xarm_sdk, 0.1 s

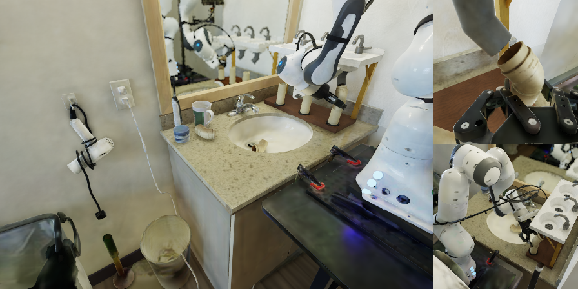R 348 -256 124, -31 -80 -51, -93 37 -2, 55. Camera -159 633 489, 74 -40 -55, -48 -88 -1
arm.set_servo_cartesian([348.3, -256.4, 123.8, -177.8, -59.3, -113.8])
arm.set_gripper_position(532)

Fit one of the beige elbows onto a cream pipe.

arm.set_servo_cartesian([348.6, -253.4, 114.0, -180.8, -59.0, -111.2])
arm.set_gripper_position(598)
